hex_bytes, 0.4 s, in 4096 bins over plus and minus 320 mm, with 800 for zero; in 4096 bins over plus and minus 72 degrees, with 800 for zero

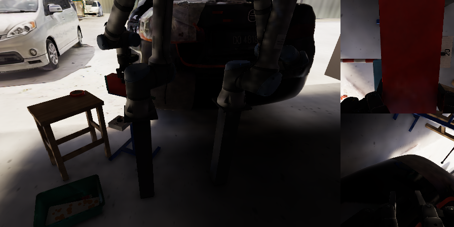R 499 431 1187, -69 59 42, -71 -65 -25, 27. L -283 439 1214, 2 100 2, -42 2 -91, 61. Camera 1096, 0 49 87, 100 0 0

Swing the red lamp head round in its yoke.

800800800800800800B337FB8008058027FC80DC3D
